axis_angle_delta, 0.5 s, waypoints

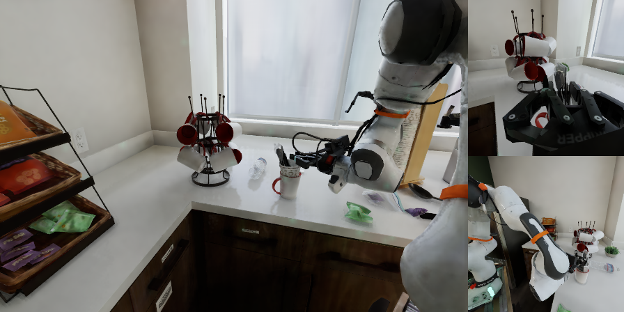R 541 -361 199, 100 5 -4, 5 -100 -1, 38. Camera 71 365 520, 70 -61 -36, -65 -76 0

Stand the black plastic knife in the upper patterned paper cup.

position: -7.5 0.9 1.5; rotation: 0.77 0.63 0.10 0.3; gripper: 8.8
